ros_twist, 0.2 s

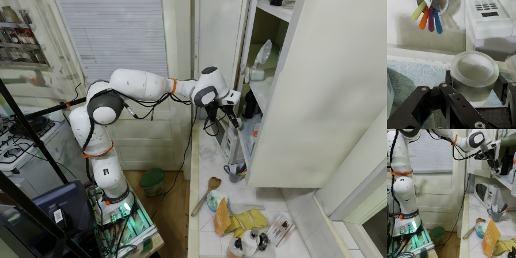R 644 -184 417, 42 -21 -88, 47 89 1, 54. Camera -10 -688 1025, 46 62 -63, 80 -60 0

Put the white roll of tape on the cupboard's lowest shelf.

twist: {linear: {x: 0.071, y: -0.054, z: -0.018}, angular: {x: 0.00, y: 0.00, z: 0.00}}
gripper: {position: 0.014}
